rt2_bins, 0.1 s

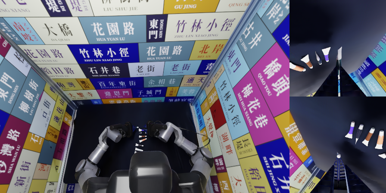R 420 -8 138, 38 47 -80, -88 -7 -47, 22. L 444 71 81, 40 -47 -79, 90 6 42, 5. Camera 45 -12 1314, 49 -1 -87, -3 -100 -1

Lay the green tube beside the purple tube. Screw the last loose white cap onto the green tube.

0 130 113 126 103 115 154 200 133 116 121 145 141 132 248
